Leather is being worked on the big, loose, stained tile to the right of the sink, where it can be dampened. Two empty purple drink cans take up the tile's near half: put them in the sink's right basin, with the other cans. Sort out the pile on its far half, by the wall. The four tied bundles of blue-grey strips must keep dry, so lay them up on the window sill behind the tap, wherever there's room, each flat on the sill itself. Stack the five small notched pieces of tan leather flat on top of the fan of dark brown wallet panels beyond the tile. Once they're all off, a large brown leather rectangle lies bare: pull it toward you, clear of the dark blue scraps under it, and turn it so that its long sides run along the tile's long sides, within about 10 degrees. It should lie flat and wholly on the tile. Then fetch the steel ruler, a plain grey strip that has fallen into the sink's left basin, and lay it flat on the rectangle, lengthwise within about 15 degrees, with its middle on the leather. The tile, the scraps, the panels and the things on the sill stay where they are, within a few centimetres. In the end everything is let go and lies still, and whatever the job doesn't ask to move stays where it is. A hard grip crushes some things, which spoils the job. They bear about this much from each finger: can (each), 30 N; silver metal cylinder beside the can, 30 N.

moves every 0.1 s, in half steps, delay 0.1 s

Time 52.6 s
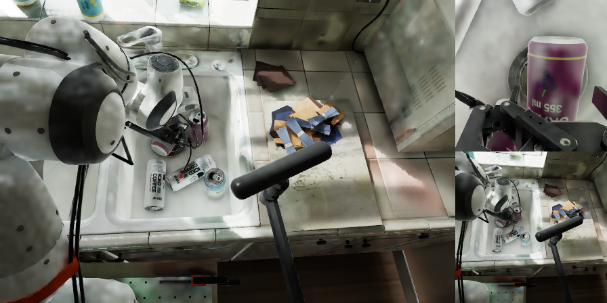C564 R475727369497600498409498542087e453577294

R554302486499482498500
R565302482499482498500
R569306483499480496500
R575310485499480496500
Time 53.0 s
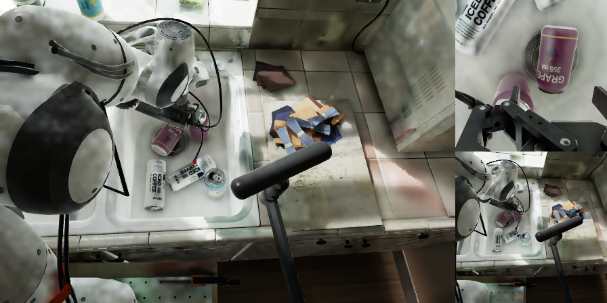C564 R482701370497600499406497535087e454567279

R580314487497480495500
R584318488497482495500
R589318487498482493500
R591320485496482493500
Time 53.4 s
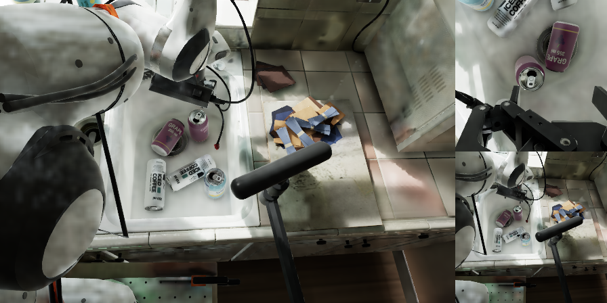C564 R492675370496600501403496525087e456561267

R592320483496482493500
R590324481496484493500
R590330481496484491500
R581354478494486490500
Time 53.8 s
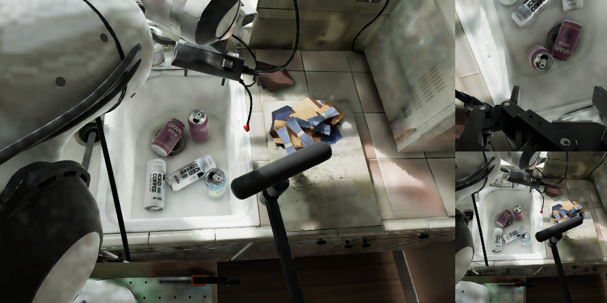C564 R503651370496600502401495516087e458560262

R573374476494490490500
R556404476492494492500
R545426479492496492500
R534452480492498492500
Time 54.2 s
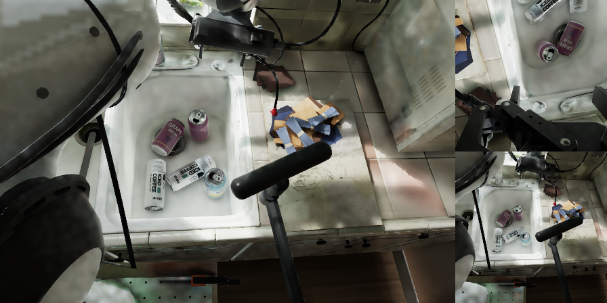C564 R511634369496600503400496509087e459560261

R529470483492500492500
R526480482492502492500
R526484482492504492500
R526484482492504492500
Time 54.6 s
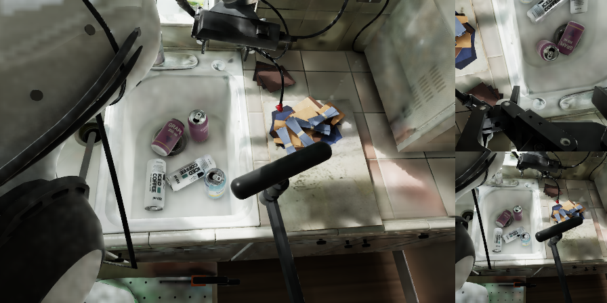C564 R512631369496600504400496507087e459560260

R526484482492504492500
R521486485491504494500
R513490491495504496500
R504494499
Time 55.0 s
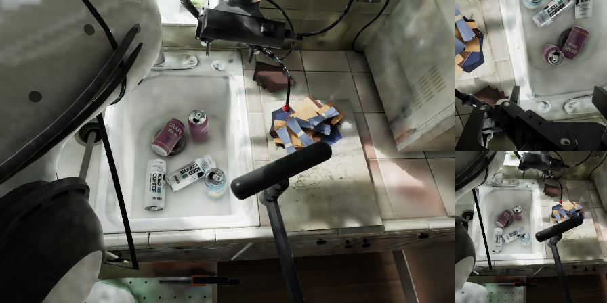C564 R515629367499600501400499507087e459560261

R501500502
hold
R496502501
R496500501
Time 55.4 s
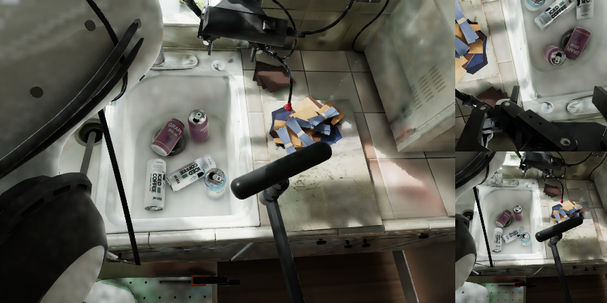C564 R515629367499600500400499509087e459560262

R496498499
hold
hold
hold
